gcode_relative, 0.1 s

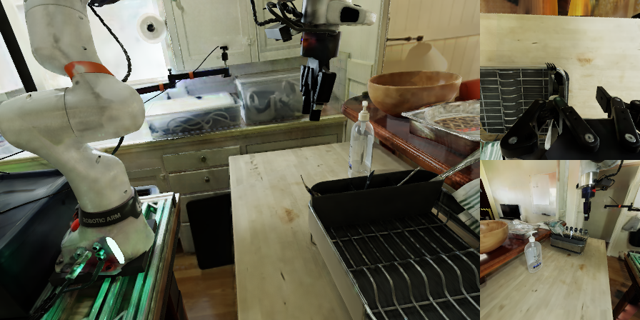R 473 5 326, -14 0 -99, 2 100 0, 48. Camera 280 -550 503, 5 90 -43, 99 -10 -11

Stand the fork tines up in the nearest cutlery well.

M2
